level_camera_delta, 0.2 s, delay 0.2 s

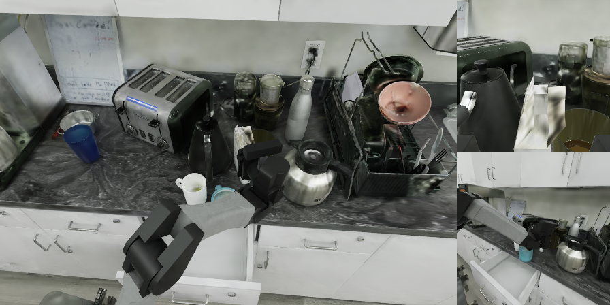R 44 626 544, -31 6 95, 95 4 31, 34. Camera 944, 0 74 67, 100 0 0

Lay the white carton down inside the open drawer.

R504498500500501499492
